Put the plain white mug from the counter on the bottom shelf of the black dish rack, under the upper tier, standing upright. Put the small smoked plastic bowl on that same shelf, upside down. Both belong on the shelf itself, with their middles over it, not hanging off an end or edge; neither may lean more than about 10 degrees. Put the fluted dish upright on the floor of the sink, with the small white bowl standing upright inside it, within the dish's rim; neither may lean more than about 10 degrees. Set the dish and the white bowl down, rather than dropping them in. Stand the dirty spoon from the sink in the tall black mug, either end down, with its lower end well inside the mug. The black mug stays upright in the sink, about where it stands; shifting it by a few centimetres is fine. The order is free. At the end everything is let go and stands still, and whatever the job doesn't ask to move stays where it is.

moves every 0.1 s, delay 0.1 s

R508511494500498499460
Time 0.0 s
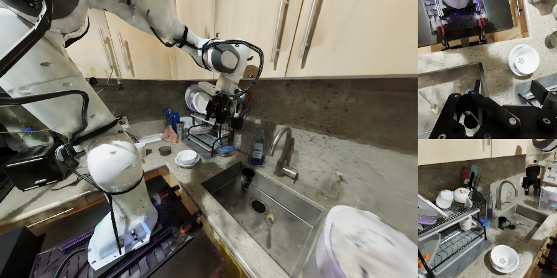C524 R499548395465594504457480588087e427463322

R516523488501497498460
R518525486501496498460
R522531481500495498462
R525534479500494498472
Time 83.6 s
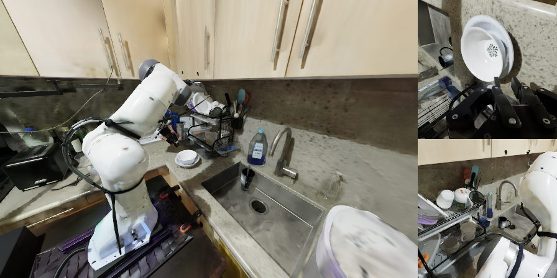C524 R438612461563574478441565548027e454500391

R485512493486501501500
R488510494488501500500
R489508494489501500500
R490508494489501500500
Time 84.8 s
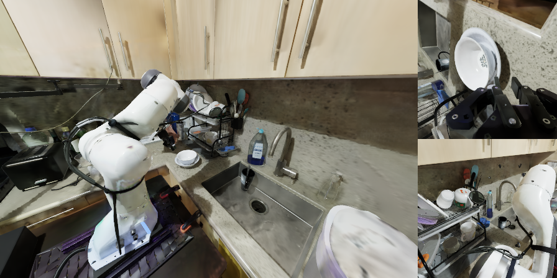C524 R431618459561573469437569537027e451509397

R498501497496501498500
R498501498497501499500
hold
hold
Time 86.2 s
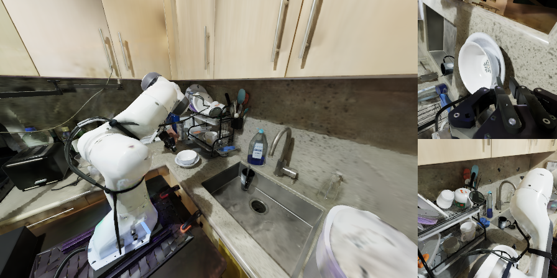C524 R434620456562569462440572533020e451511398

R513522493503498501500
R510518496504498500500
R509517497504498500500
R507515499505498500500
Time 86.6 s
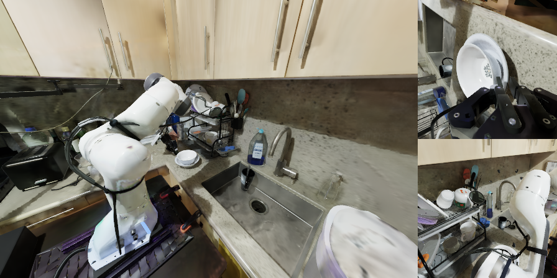C524 R438625453561569461439573533020e453512398

R507514499505498500500
R507514499505499500500
R507514499505499500500
R507514499505499500500
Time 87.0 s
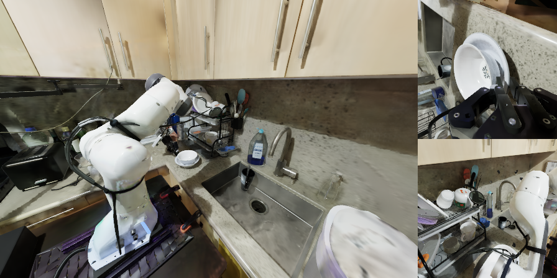C524 R440627452561569461439572532020e454512397

R506514499505499500500
R504512500505499500500
R502510501505499500500
R501508502505499500500
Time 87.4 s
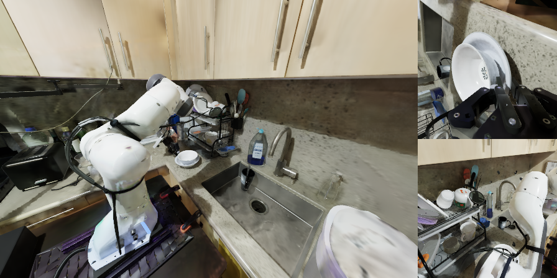C524 R441629451561569461439572532020e456512397

R500507502505499500500
R500505501504499500500
R499503500503500500500
hold
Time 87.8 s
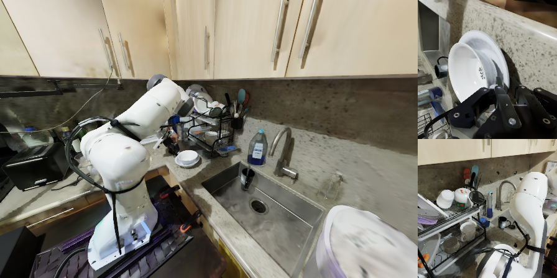C524 R442631451562570464439571534020e456513397

hold
R499497501
R500497501
R500498501
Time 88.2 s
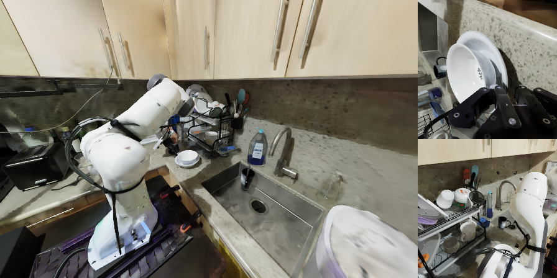C524 R441631451561571465439571535020e457513397

hold
hold
hold
R501499500500500500479
R501499500500500500479
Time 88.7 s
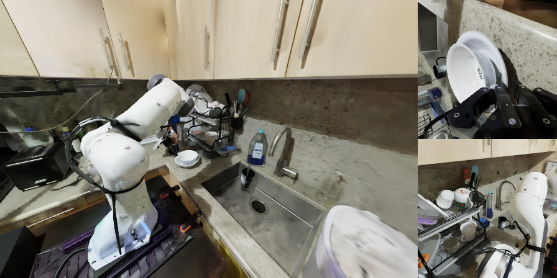C524 R441631451561571465438571535019e457512397

R501499500500500500482
R500499500500500500491
R499500499499499500491
R499500499499499500491
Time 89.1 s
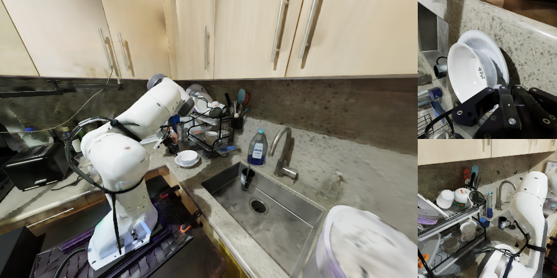C524 R442631451561571465439571535008e457512396

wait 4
R500494499
R500487499
R500471500
R501456500
R502459499
R504468497
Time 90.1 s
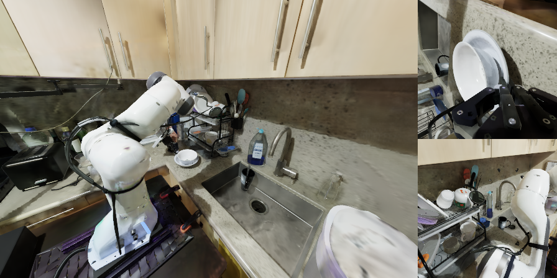C524 R440626452561571466438570535007e457510396

R506478495
R507485494498501498492
R506488494498501498492
R506488495
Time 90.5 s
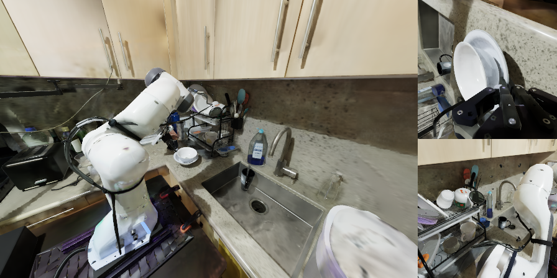C524 R440622452561572467437570535007e457507394

R506488496
R504489498
R502492499
R500496500
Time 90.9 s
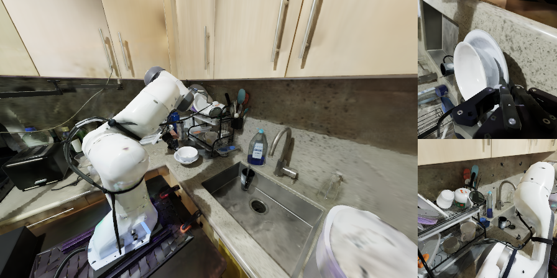C524 R441620451562571465438571535007e457506393

hold
R500502500
R500503500
R500503500
R500502501
R500502501
R513501493500503500492
R525500485500504500492
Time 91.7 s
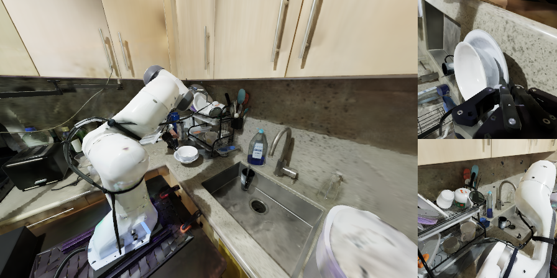C524 R442619451562570465439571534007e457505393

R526500484500504500492
R532498479500505501492
R533496477501505501492
R535495475502505501492
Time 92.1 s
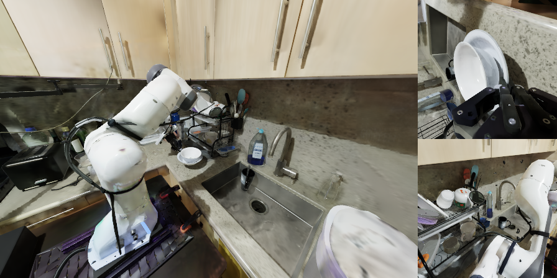C524 R450619446561569460441573536007e461504390

R526496481503504501492e508476478
R527497480503503501492e506475477
R528497479503503501492
R533497476502504501492
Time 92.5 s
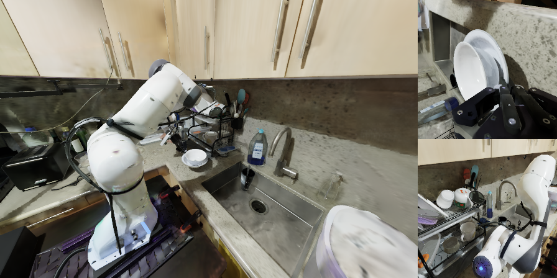C524 R460619439558569457443572539007e466500384

R528497480502503501492
R531499479502503501492
R532500478502503501492
R535500476503504501492
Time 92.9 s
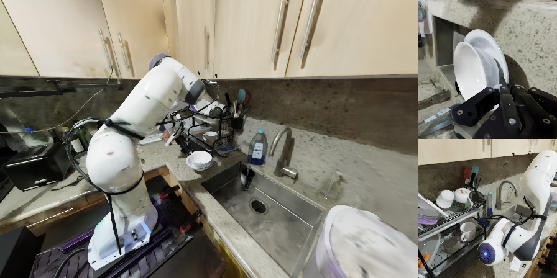C524 R470618432556569454445573541007e469496379

R528500482503503501492e499480480
R530500481503503501492e498480480
R531500480502502501492
R533500477502503500492
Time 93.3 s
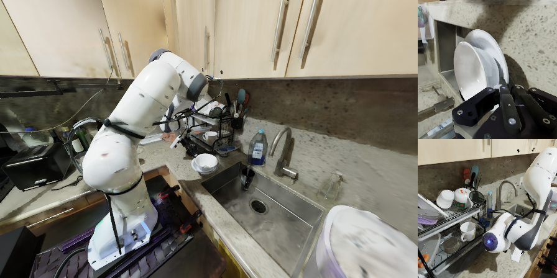C524 R480619425554569451447573544007e472493373

R526500482502502501492
R528501481503502501492
R531502481503502501492
R535503478503503500492
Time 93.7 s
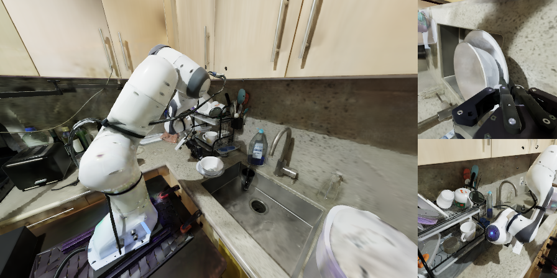C524 R489620418551569448449573546007e473490368

R530503483503501500492
R532504483503501500492
R533505483503500500492
R537506480503501499492e498491487
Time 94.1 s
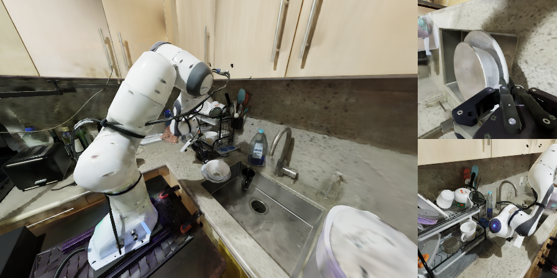C524 R498621410548569445452573549007e475488364

R530505485e497492490
R531505484503500499492
R532505483503499499492
R536507480503500499492
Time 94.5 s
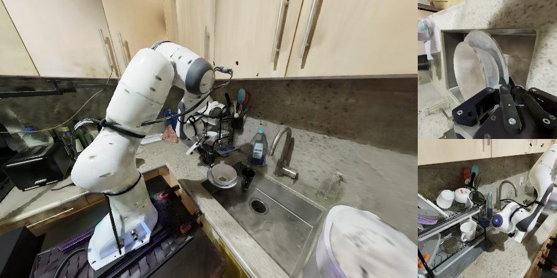C524 R508623403545568443454573551007e477487361

R530506484
R531508483502499500492
R532510483502499500492
R535511481502499500492
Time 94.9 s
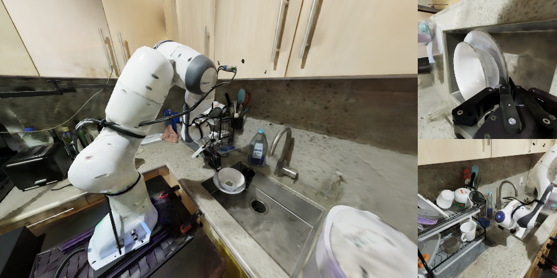C524 R517624396544568441456573552007e479487357

R529511486503499500492
R530513485503499501492e506502493
R531515484503499501492e507503494
R535517482503498500492
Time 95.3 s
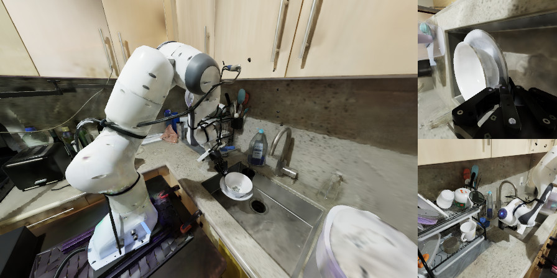C524 R526627388542568440458574553007e481488355

R530513488502498500492
R530515487502498500492
R531518487502498500492
R535523484503498501492
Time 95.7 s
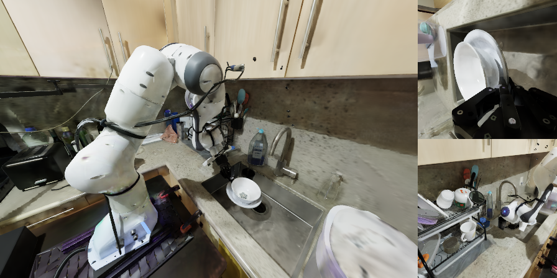C524 R534629380542567439459574553007e483489353

R529523489503498501492
R530526487503498502492
R531529487503498501492
R534530486503498501492
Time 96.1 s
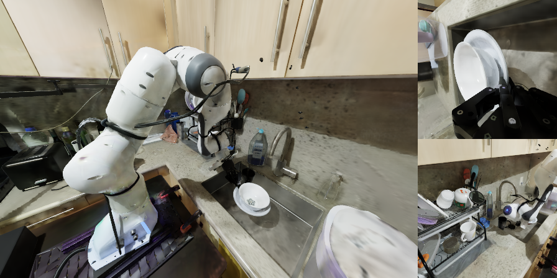C524 R543632373542567438460574553007e486491350

R533531487502498501492
R530531488502498502492
R526531492503498502492
R523531495503498501492
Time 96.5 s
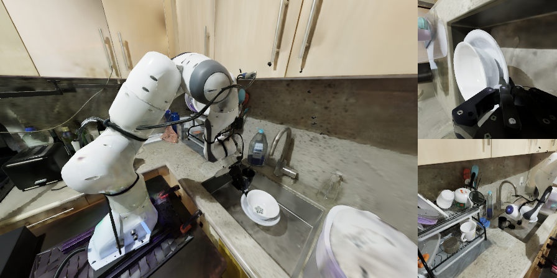C524 R551637366541566438460575553007e490494348

R521531497503497501492e516522501
R519531498503497501492
R518532499503497501492
R517532501502497500492
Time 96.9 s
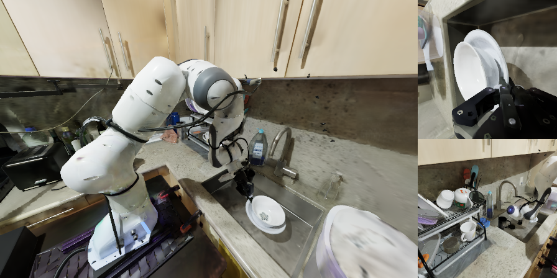C524 R557642361541567438460574554007e494499347

R515533502502497500492
R514534503502497500492
R512536504502497500492
R510536505502497500492
